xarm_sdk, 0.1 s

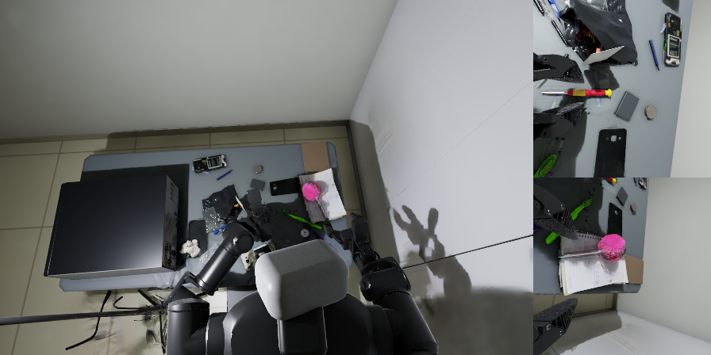R 374 -229 112, 80 13 -59, 16 -99 0, 92. L 442 99 37, 56 11 -82, 20 -98 0, 31. Camera 66 47 1274, 38 0 -92, -5 -100 -2
right.set_servo_cartesian([374.3, -229.1, 112.3, -179.7, -54.1, 9.0])
right.set_gripper_position(850)
left.set_servo_cartesian([442.3, 99.3, 36.9, -179.9, -34.7, 11.4])
left.set_gripper_position(287)

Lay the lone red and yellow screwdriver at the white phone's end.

left.set_servo_cartesian([445.5, 100.0, 32.5, -179.9, -34.7, 11.4])
left.set_gripper_position(272)
